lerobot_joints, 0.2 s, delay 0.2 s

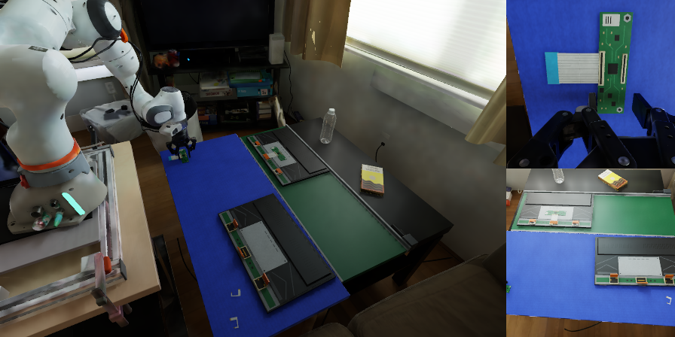R joints 70 73 -12 -97 49 164 111, 340 432 44, 0 0 -100, 100 -7 0, 46. Camera 236 -642 856, 30 69 -66, 92 -40 0
{"j1.pos": 70.1, "j2.pos": 72.7, "j3.pos": -12.3, "j4.pos": -97.4, "j5.pos": 49.4, "j6.pos": 163.9, "j7.pos": 111.1, "grip.pos": 52}

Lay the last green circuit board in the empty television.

{"j1.pos": 70.7, "j2.pos": 73.6, "j3.pos": -12.8, "j4.pos": -96.6, "j5.pos": 49.0, "j6.pos": 164.0, "j7.pos": 111.6, "grip.pos": 51}
